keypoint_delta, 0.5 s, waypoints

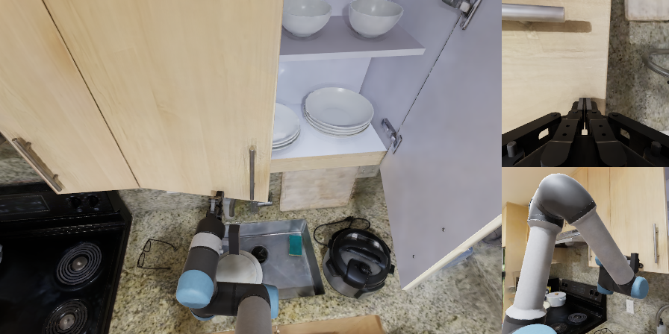R -91 658 458, 10 17 98, -2 99 -17, 1. Camera 1432, 0 75 66, 100 0 0

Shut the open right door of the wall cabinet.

R512502528490506501490497502
